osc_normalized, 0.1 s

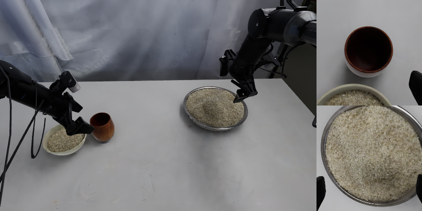R 490 -236 147, 29 4 -96, -93 -20 -29, 100. L 397 219 105, 30 -45 -84, -82 -57 1, 100. Camera 17 -12 495, 74 1 -67, 0 -100 -2

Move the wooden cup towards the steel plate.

[0.000, 0.000, 0.000, 0.000, 0.000, 0.000, -1.00, 0.014, -0.038, -0.054, 0.000, 0.000, 0.000, -1.00]
